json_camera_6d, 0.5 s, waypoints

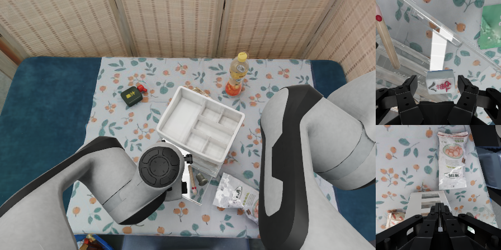R 210 78 624, -25 40 88, -45 76 -47, 1. L -58 107 731, -3 11 99, -99 10 -4, 63. Camera 869, -1 -40 -92
{"right": {"position": [0.210, 0.078, 0.624], "rotation": [0.858, 0.514, 0.014, -0.447, 0.761, -0.470], "gripper": 0.001}, "left": {"position": [-0.058, 0.107, 0.731], "rotation": [0.103, 0.989, -0.111, -0.994, 0.098, -0.044], "gripper": 0.063}}

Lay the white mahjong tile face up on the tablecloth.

{"right": {"position": [0.210, 0.078, 0.624], "rotation": [0.858, 0.514, 0.014, -0.447, 0.760, -0.471], "gripper": 0.000}, "left": {"position": [-0.062, 0.110, 0.727], "rotation": [0.108, 0.991, -0.084, -0.994, 0.107, -0.026], "gripper": 0.064}}
